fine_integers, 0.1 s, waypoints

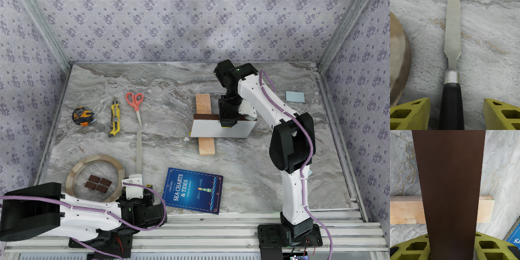R 373 -104 127, -1 13 -99, -100 -4 1, 22. L 157 195 23, 79 5 -61, 10 -99 4, 44. Camera -144 3 971, 49 0 -87, 0 -100 0
37279,-10410,12735,-22056,21125,1459,2198,15750,19498,2327,-28044,-1665,-13891,4417

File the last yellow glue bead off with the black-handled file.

37375,-10259,12248,-22080,21052,1428,0,15831,19820,1317,-27982,-1506,-13579,4446
